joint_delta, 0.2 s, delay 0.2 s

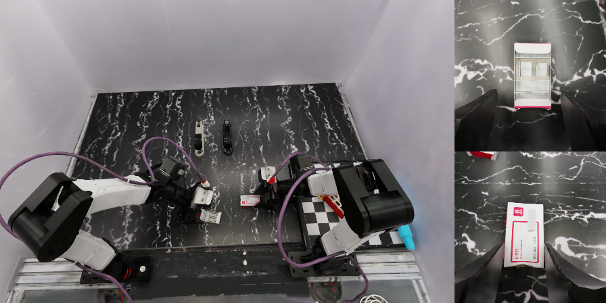R joints 11 91 24 2 -65 -61, 206 -125 22, 1 92 -39, 100 -2 -2, 40. L joints -38 89 35 -9 45 53, 167 49 28, -17 -75 -64, -98 22 1, 66. Camera -129 -37 835, 55 0 -84, -3 -100 -2

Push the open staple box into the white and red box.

R500500500500500500495 L499503491501492505501
